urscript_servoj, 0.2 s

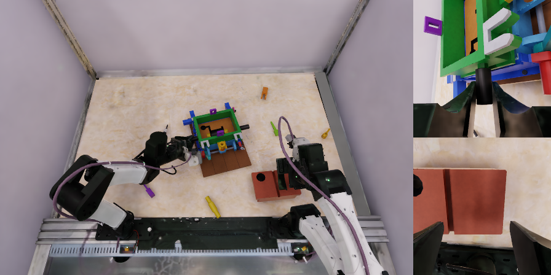R joints 8 35 37 -62 2 2, 144 -286 110, 51 5 -86, 10 -100 0, 79. L joints -33 86 25 40 21 62, 317 65 90, 54 -77 -33, -63 -12 -76, 19. Camera -159 -17 945, 49 3 -87, 0 -100 -3
servoj([0.1459, 0.6163, 0.6522, -1.0734, 0.0376, 0.0344]) # right
rq_move(20) # right
servoj([-0.5673, 1.5060, 0.4335, 0.7067, 0.3669, 1.0895]) # left
rq_move(200) # left

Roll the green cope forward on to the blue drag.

rq_move(18) # right
servoj([-0.5992, 1.6086, 0.3744, 0.9847, 0.2891, 1.1816]) # left
rq_move(201) # left
